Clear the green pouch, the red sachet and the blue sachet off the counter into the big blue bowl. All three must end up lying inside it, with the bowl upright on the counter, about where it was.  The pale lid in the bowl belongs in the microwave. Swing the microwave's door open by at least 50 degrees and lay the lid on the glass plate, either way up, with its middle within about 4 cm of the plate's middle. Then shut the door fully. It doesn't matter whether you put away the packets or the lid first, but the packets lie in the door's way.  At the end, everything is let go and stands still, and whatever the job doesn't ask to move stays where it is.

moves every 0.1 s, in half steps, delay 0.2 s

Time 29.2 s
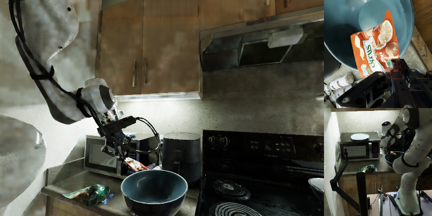C496 R462549394529593522422537449008e430433278

R569496517489506508492
R562516521489504506492
R555536522491502505492
R558554523491500505492
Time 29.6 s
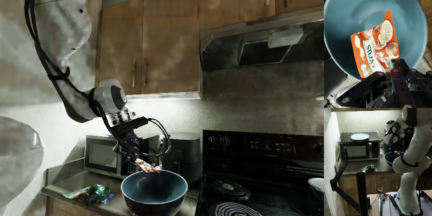C496 R474550394527595518418533453008e433432283

R547544527496498505492
R537556530
R529566532
R526578531499494498492
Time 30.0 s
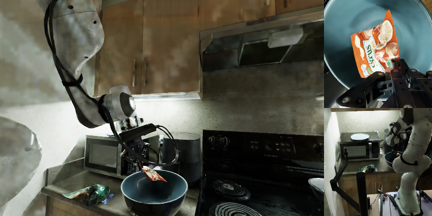C496 R480559393525596514415529455008e436432291

R522566529
R518566529
R517560532
R517554532
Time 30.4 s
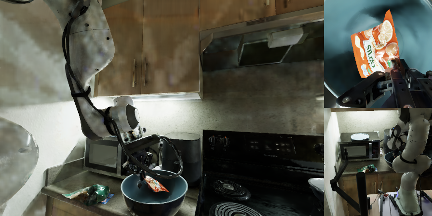C496 R482570393525596513416528453008e439433301

R517548532
R515540533
R514532534
R511524533
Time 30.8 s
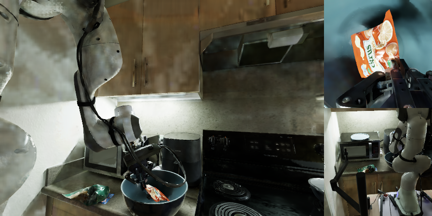C496 R483579393525596513416528453008e443435309

R511518533
R512516530
R512514530
R512514530
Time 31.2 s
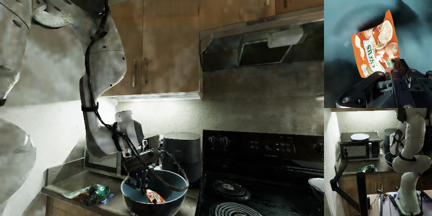C496 R483583393525596512416528453008e445437313

R510512531
R510506531
R508502532
R507498530
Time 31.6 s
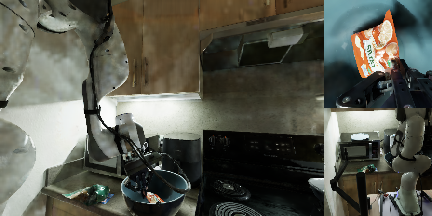C496 R484585393525596512416528453008e446438315

R507496530
R507494530
R507494530
R506496524
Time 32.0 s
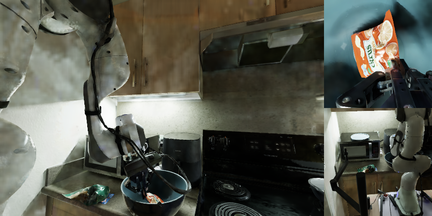C496 R484585394525596513416528453008e446438316

R502500517
R499502510
R496500505
hold
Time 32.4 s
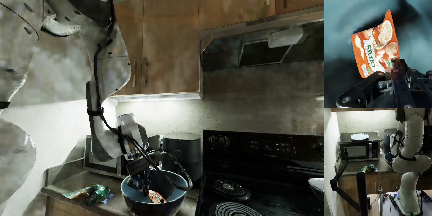C496 R485585397526596514417529453008e446438317

hold
hold
hold
hold
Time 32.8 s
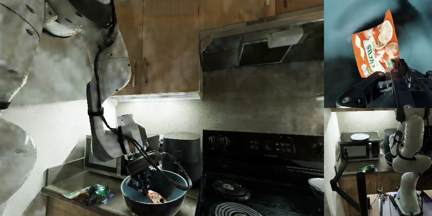C496 R485585397525596514417529453008e447439317

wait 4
R500496496500500500540
R500492496500500500540
R493448492500500500540
R487406489500500500540
R458382489499492498534
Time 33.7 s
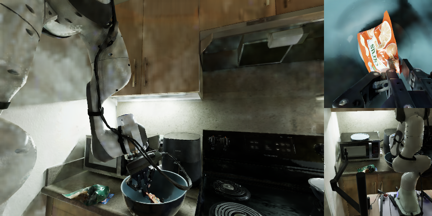C496 R484584398525596515417529453027e445438315

R429374486500484496525
R406410487499476494517
R398450487499474494508
R399484491497474495500
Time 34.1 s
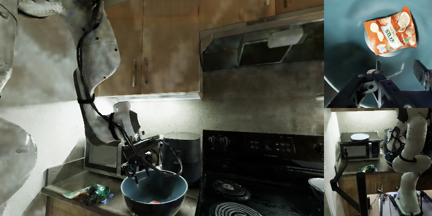C496 R477567401527595518419532450061e439434305

R431502490496480497500
R435508497497482495500
R433508502499480494500
R418508508501478493500
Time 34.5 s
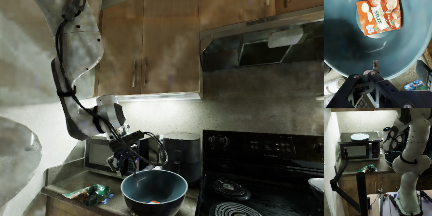C496 R463565401526594522427534441061e435433298

R433508507502482495500
R430510506503482496500
R428514505503480496500
R416518509504478495500
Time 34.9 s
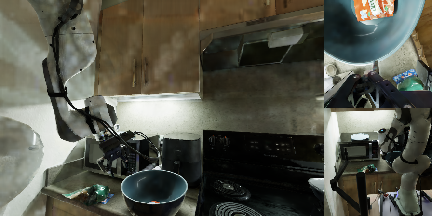C496 R451565403527593525434536434061e433433298

R430516506503482496500
R428522505503482496500
R424528507501480497500
R413534508503478496500
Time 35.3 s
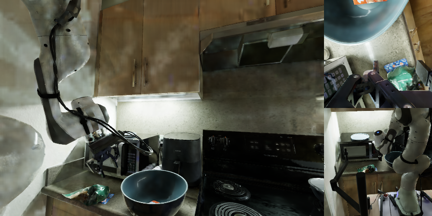C496 R439566404527591530443540428061e431433299

R429530507502482499500
R426532511502482499500
R422532515502480499500
R409536517501476497500
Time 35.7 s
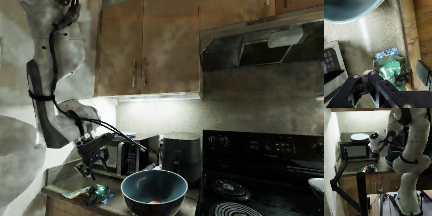C496 R428570404526590534451543424061e430433302

R424532516502482499500
R424534514502482499500
R422534515501480497500
R412538514500478496500
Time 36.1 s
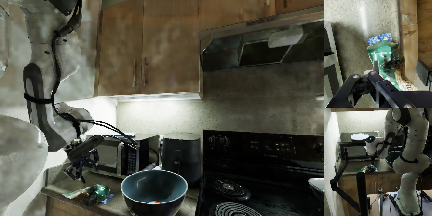C496 R418572404524589538459545421061e429434305

R428532514500482496500
R428534514502482495500
R424536516501480493500
R419538514501480493500
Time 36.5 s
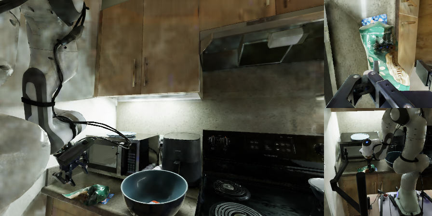C496 R406575405521588541468546417061e428435311

R431534515502484495500
R437532514502486495500
R446530513502488495500
R452528512500488496500
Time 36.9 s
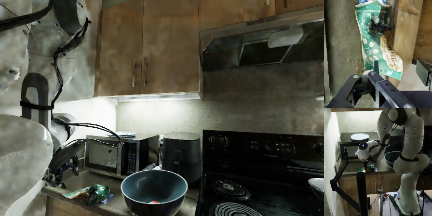C496 R395579405519587545477548415061e427437316

R457526512500490496500
R465524510500490496500
R471522509500492496500
R475520509500494496500
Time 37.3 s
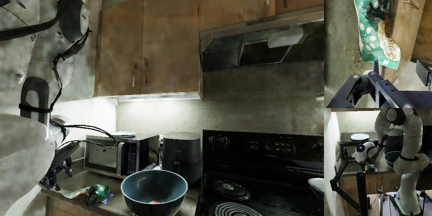C496 R389581406518587546482549415061e426439319

R477520508501494497500
R477518508501494497500
R477520508501494497500
R483518507
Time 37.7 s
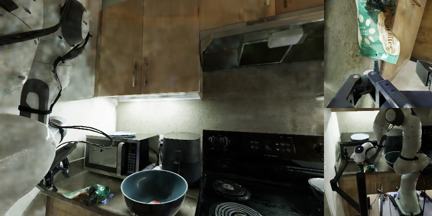C496 R386582406517587547485550414061e425440321

R488516507
R492514507
R495512507
R497512506
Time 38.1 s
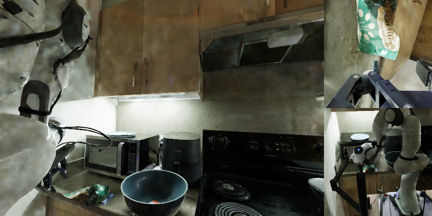C496 R384582406517586548487550414061e425440323

R496512505
R496512502
R496510502
R498506501
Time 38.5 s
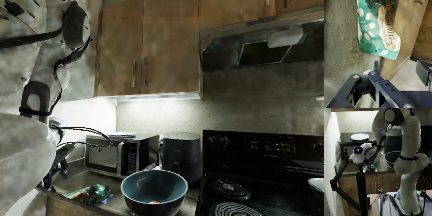C496 R383583407517586548488550414061e425441324

hold
hold
hold
hold
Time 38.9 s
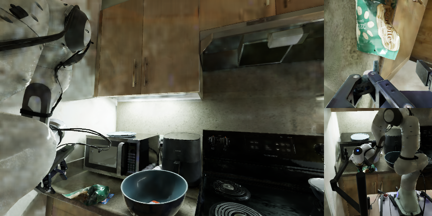C496 R383584407517586547488550414061e425441325

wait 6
R510518515503500510500
R520540528503500519500
R518542524502500520500
R513558527495500516500
R504562528492500511500
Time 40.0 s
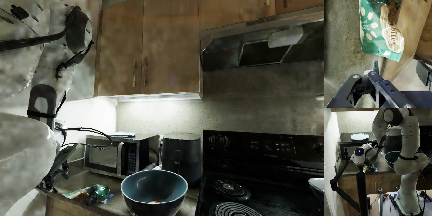C496 R386587410514585551486553416061e426443328

R493558524493500508500
R492554523493498508500
R493550520495498507500
R497544520494500506500
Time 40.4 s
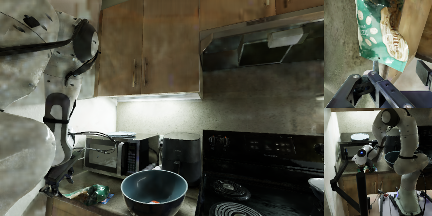C496 R387593413512585551484552416061e427447334

R498538517496500505500
R499534514496500505500
R499528512
R501528511
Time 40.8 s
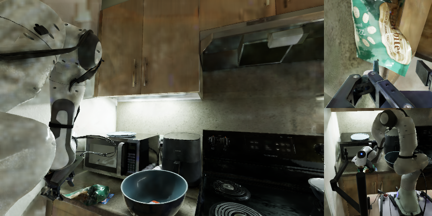C496 R387597415511586550484551416061e427450338

R501528511
R501526511
R502522508
R503518505
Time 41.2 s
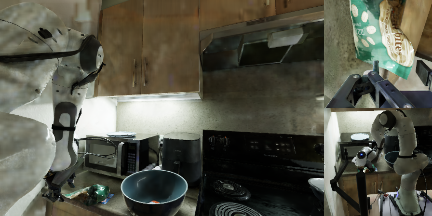C496 R387599417511586550484551416061e427451340

R502516504
R503514501
R503512501
R503512501
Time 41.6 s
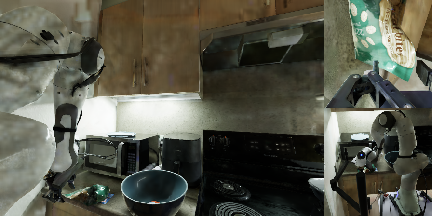C496 R387600417510586550484551415061e427452342

R503510501
R501508502
R500504500
hold
